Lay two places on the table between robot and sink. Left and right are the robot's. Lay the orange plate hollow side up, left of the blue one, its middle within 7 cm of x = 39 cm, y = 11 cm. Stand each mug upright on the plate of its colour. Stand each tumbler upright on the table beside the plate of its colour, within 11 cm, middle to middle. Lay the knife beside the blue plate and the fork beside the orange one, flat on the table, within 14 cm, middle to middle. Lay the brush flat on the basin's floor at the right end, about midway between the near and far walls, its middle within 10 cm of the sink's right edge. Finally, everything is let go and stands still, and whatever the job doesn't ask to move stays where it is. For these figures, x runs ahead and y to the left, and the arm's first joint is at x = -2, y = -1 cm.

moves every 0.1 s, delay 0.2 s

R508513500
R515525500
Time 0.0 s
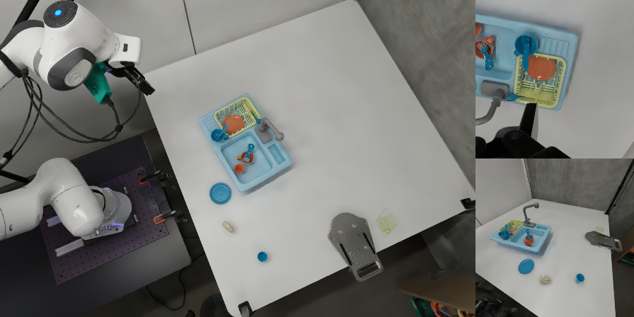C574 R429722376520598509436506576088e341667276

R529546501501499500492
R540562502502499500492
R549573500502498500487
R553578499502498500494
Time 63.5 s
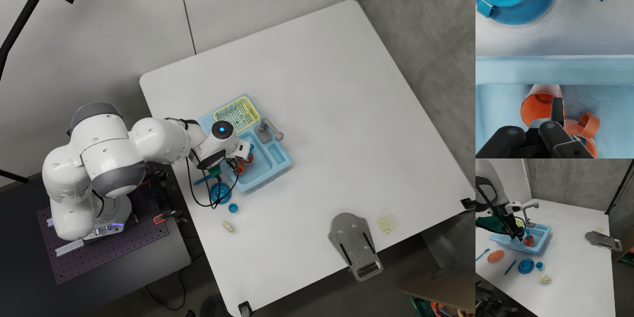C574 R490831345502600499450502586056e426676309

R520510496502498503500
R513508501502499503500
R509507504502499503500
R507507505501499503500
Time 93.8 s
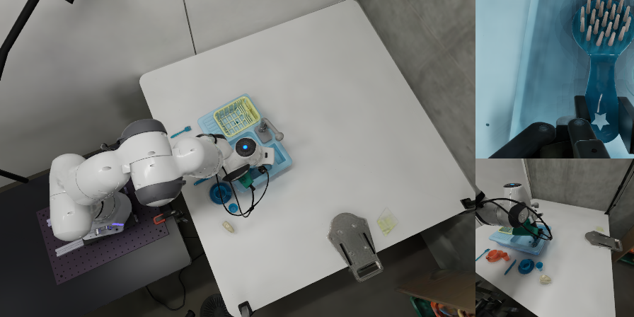C574 R519847346515598509433504574029e445698308

R503512505
R502505504
R501499502
R501495499
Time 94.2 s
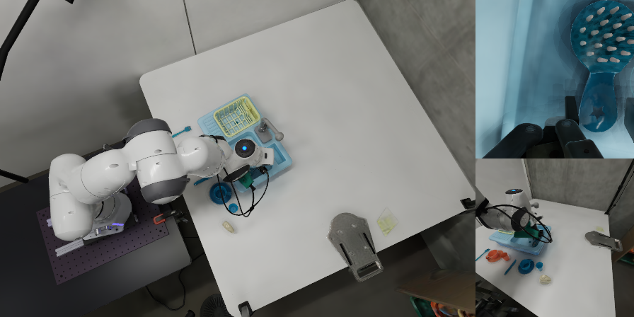C574 R520852348517598509433505574038e446701310

R500495497
R498496497
R497496498
R497496498
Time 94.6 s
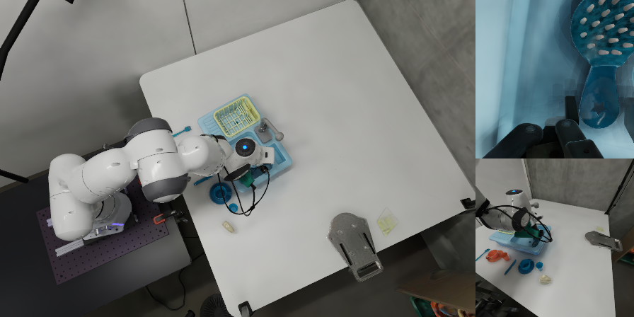C574 R521853348518598509433505574038e447702311

R497496499
R496497498
R496498498
R495499498
R495499498
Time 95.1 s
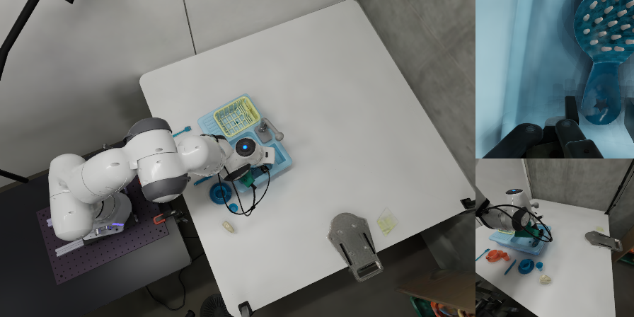C574 R521852348518598509433506574038e446702311

R496499499
R498499499
hold
hold
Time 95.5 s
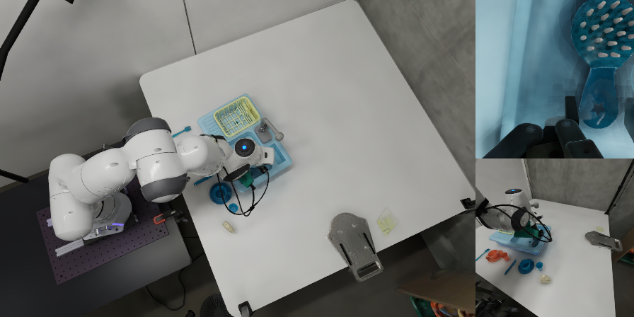C574 R520852348518598509433506574038e446701311

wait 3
R497485500
R495469499
R486446501500501501505
R477427504499502502505
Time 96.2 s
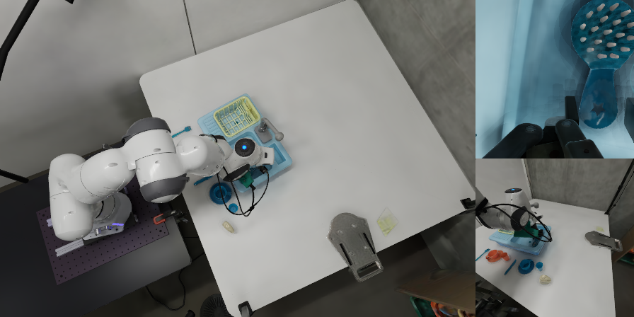C574 R520851347517598508434505575038e446701311

R461422518498505505519
R448423531497508508515
R439429540497510510527
R437435545497511510518
